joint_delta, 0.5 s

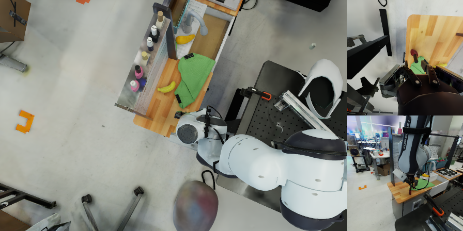R joints 32 51 -18 -117 1 162 104, 535 76 100, 0 -25 -97, 99 10 -2, 47. Camera 584 162 1259, 2 -5 -100, -91 -42 0

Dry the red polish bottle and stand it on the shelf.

R493548509535507523508499
